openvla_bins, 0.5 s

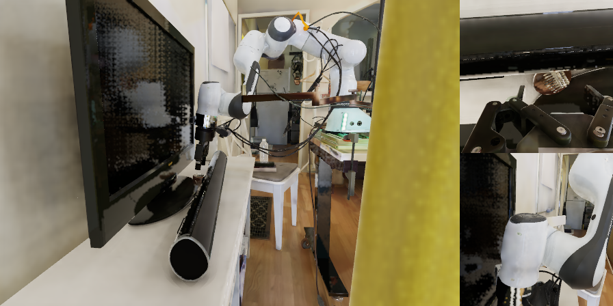R -122 60 994, -14 98 17, -9 15 -98, 88. Camera 319, 0 -98 -21

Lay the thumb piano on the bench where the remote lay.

127 143 131 127 128 128 255
